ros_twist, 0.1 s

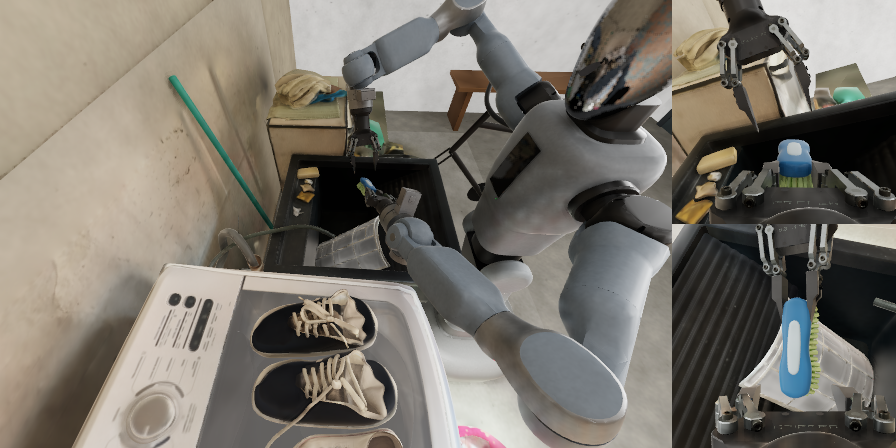R 441 -188 410, -13 47 -87, 97 26 -1, 68. L 423 -104 398, 24 -89 -38, -94 -11 -33, 29. Camera 502 524 1015, 3 -62 -79, -100 -5 0

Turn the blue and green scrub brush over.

right_twist: {linear: {x: -0.005, y: -0.004, z: -0.013}, angular: {x: 0.04, y: 0.02, z: -0.01}}
right_gripper: {position: 0.068}
left_twist: {linear: {x: -0.011, y: 0.000, z: -0.004}, angular: {x: 0.46, y: -1.73, z: -0.78}}
left_gripper: {position: 0.018}
